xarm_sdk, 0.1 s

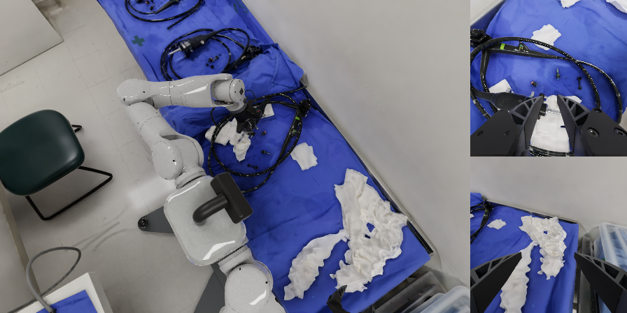R 262 -425 268, 78 28 -56, 36 -93 4, 89. L 325 279 145, 25 -32 -91, -77 -63 1, 34. Camera 0 -128 1301, 16 27 -95, 86 -51 0
right.set_servo_cartesian([261.8, -425.0, 268.5, 176.3, -55.6, 23.9])
right.set_gripper_position(843)
left.set_servo_cartesian([324.6, 278.6, 145.4, 179.2, -23.8, -50.3])
left.set_gripper_position(325)

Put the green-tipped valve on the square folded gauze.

left.set_servo_cartesian([332.2, 234.2, 104.7, 180.0, -15.2, -47.4])
left.set_gripper_position(318)
